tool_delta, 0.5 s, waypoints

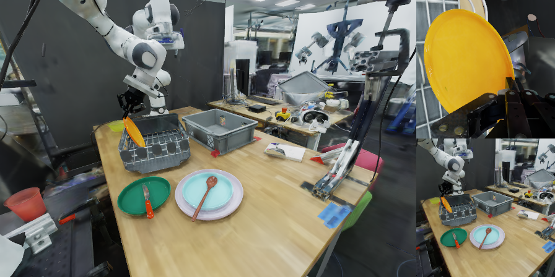R -389 213 728, -54 81 -21, -77 -58 -25, 3. Camera 447, -2 43 90, 100 5 0

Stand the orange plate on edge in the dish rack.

R491478514499500497497
